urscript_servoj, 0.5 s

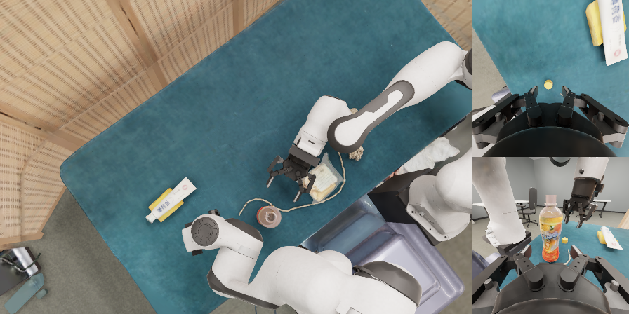R joints -50 81 67 -143 -10 158 -146, 285 166 120, -44 84 -30, 89 46 0, 85. L joints 48 -14 -26 -166 -11 146 -84, 285 388 108, -10 -4 -99, 95 -30 -8, 55. Camera 318 311 1444, 10 -7 -99, -55 -83 0
servoj([-0.8643, 1.4219, 1.1756, -2.4923, -0.1770, 2.7529, -2.5423]) # right
rq_move(0) # right
servoj([0.8461, -0.2491, -0.4561, -2.8965, -0.1967, 2.5569, -1.4709]) # left
rq_move(90) # left

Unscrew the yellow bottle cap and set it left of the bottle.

servoj([-0.8672, 1.4165, 1.1784, -2.4948, -0.1754, 2.7487, -2.5422]) # right
rq_move(1) # right
servoj([0.8384, -0.2560, -0.4498, -2.8954, -0.2040, 2.5469, -1.4669]) # left
rq_move(91) # left
